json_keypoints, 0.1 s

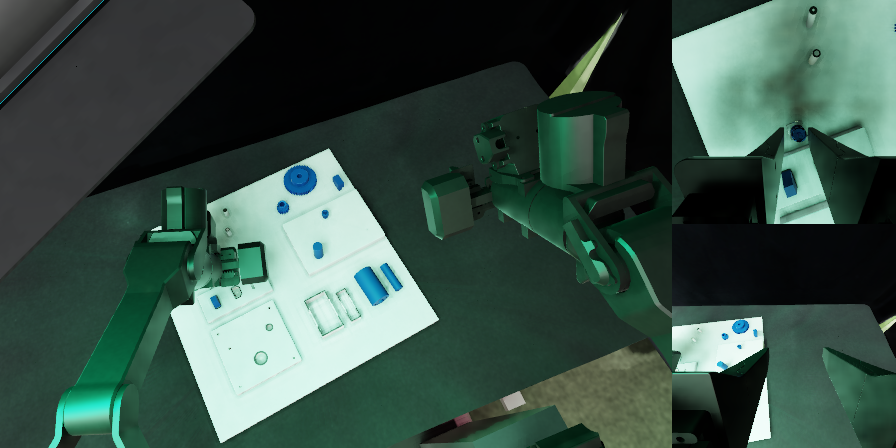R 352 -261 286, 77 -3 -64, -3 -100 1, 50. L 454 98 35, 32 -7 -94, -24 -97 0, 22. Camera 131 -8 757, 41 -14 -90, -36 -93 -2
{"right": {"points": [260.1, -257.4, 363.0, 353.3, -226.4, 285.7, 351.3, -296.0, 286.7]}, "left": {"points": [415.8, 106.7, 148.4, 449.2, 77.3, 35.0, 459.2, 118.1, 35.2]}}

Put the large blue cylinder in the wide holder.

{"right": {"points": [260.1, -257.4, 362.9, 353.3, -225.6, 285.6, 351.2, -296.9, 286.6]}, "left": {"points": [415.4, 106.0, 150.2, 448.8, 74.7, 36.9, 459.8, 119.2, 37.1]}}
